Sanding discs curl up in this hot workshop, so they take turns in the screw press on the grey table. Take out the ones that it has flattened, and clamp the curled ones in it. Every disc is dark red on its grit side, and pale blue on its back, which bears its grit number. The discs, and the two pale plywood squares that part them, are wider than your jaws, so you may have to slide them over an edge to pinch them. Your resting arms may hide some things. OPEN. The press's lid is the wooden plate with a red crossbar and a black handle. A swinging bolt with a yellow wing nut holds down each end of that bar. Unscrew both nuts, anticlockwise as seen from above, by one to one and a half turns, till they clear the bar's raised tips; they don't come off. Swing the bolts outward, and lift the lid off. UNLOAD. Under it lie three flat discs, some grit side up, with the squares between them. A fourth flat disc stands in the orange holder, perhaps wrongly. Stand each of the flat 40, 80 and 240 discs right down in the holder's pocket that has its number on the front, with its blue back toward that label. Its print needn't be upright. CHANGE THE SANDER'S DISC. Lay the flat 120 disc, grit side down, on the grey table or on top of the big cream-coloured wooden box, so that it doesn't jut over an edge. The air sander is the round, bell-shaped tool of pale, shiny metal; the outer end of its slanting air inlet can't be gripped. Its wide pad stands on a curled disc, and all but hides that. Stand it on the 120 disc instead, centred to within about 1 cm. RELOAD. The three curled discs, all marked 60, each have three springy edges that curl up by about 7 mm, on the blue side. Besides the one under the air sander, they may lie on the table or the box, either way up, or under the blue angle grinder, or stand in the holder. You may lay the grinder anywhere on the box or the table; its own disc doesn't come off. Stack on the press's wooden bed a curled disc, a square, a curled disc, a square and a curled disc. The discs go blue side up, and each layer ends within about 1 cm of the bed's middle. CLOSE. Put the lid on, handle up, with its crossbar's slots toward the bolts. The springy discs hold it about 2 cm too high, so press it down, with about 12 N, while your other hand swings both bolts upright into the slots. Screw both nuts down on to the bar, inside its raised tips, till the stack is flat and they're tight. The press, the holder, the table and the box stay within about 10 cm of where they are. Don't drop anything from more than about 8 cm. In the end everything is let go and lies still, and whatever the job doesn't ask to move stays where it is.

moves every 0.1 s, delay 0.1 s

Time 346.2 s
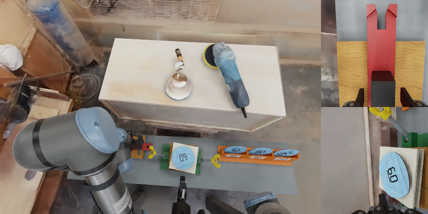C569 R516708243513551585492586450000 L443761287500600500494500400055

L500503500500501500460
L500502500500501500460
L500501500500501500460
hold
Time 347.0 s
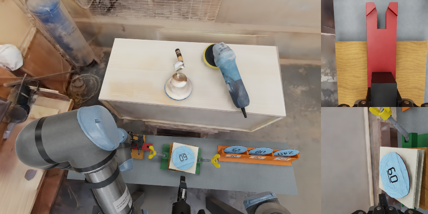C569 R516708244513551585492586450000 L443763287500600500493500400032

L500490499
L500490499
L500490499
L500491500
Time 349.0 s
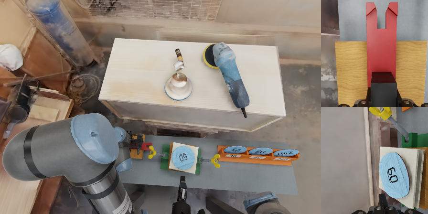C569 R516708244513551585492586450000 L443756287500600500493500400032

hold
hold
L501494502500500501490
L502482507502500504490
L505463514505501509490
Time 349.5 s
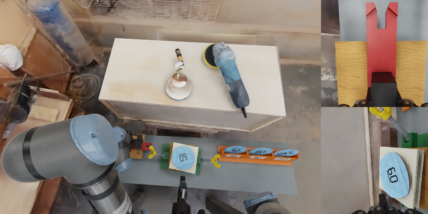C569 R516708244513551585492586450000 L443755287500600500493500400032

L510440521509502513490
L516416526513502517490
L523393527518502520490
L529375523522502521490
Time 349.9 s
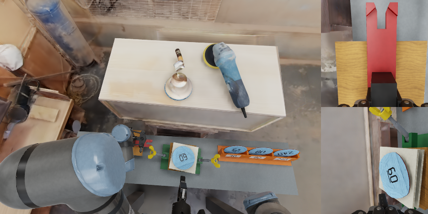C569 R516708244513551585492586450000 L445743291491599506491505400032

L525398516518501516490
L528391509520501515490
L530387500522500513490
L532381493524500512490
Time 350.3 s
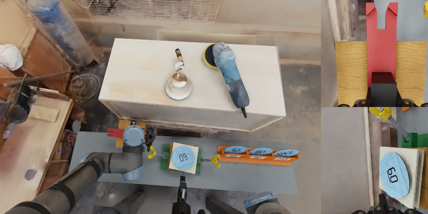C569 R516708244513551585492586450000 L451716295476595522488519403032

L531382487525500510490
L527396483523500507490
L520420484518500505490
L513447488512500503490
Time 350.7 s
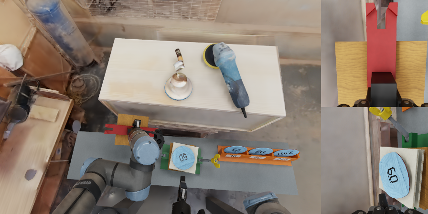C569 R516708244513551585492586450000 L458689293468586539486537408032

L507469493507500502490
L503484496504500501490
L502492499
L501496500
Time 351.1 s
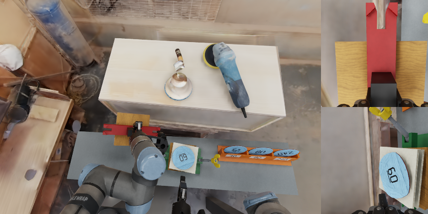C569 R516708244513551585492586450000 L460679291466582546485543411032

hold
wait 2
L514510501497501497490
L550533497490504490490
L598564486479507481490
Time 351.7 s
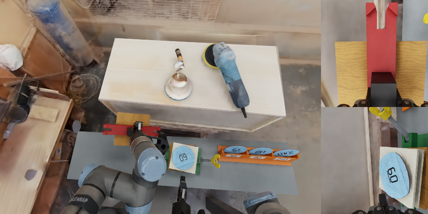C569 R516708244513551585492586450000 L462679291467583546485543411032

L592560485481506482490
L624581465472506478490
L595562468477504483490
L615576447470503482490
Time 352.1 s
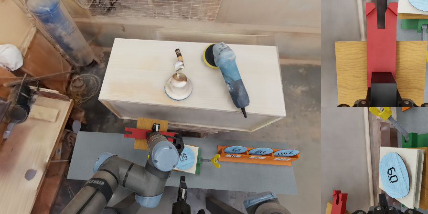C569 R516708244513551585492586450000 L484693287482592534486531406032

L586557455476502487490
L593562441473501487490
L578553444476500490490
L558540456481500493490
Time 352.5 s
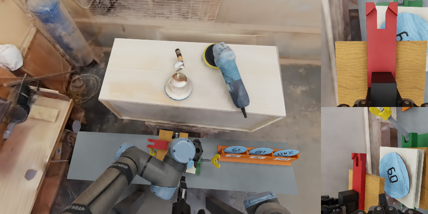C569 R516708244513551585492586450000 L508709276495599513487512402032

L537526470487500496490
L520514483493500498490
L510507491496500499490
L505504496
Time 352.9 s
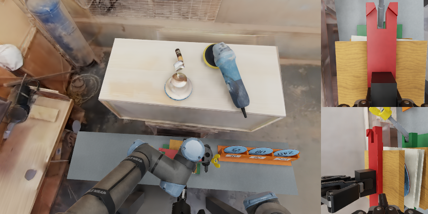C569 R516708244513551585492586450000 L519716268499600501487501401032

L502502498
L501501499
hold
hold
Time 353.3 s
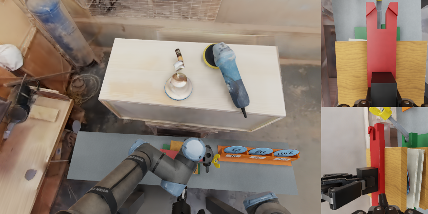C569 R516708244513551585492586450000 L520717267500600499487499401032

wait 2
L499504501
L499508501
L498513501
L498516500
L498515500
